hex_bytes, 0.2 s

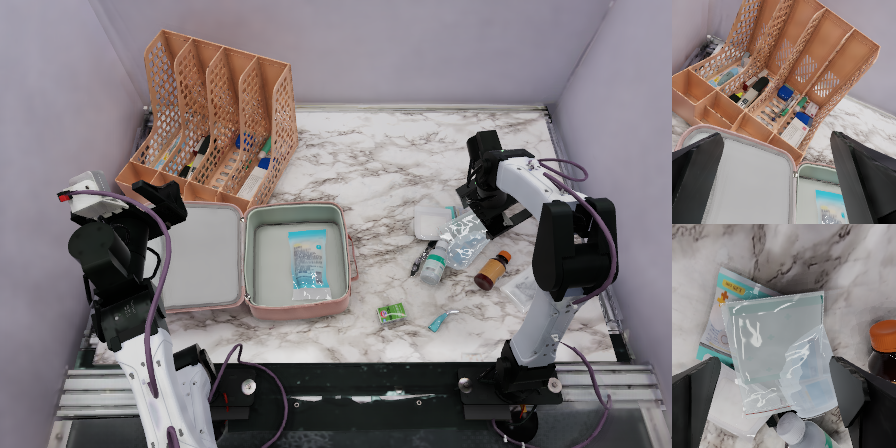R 345 907 543, 37 91 18, 44 0 -90, 88. L -315 657 436, -13 6 99, 91 -40 14, 89. Camera 968, 1 87 50, 100 -1 0

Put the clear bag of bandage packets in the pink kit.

7FB808804803806801000800800800800800800000
